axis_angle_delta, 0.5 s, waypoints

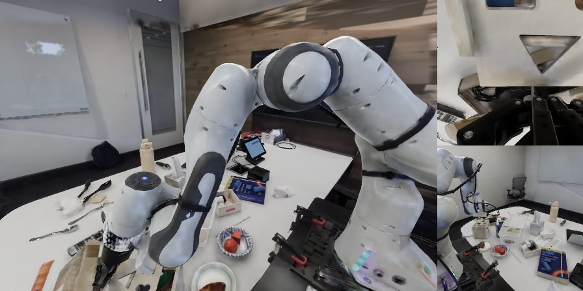R 516 501 132, 29 26 -92, -66 75 1, 0. Camera 78 553 654, 62 -71 -34, -75 -67 3

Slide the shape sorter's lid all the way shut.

position: -2.6 -2.3 0.2; rotation: -0.82 0.57 -0.04 0.7; gripper: 0.0
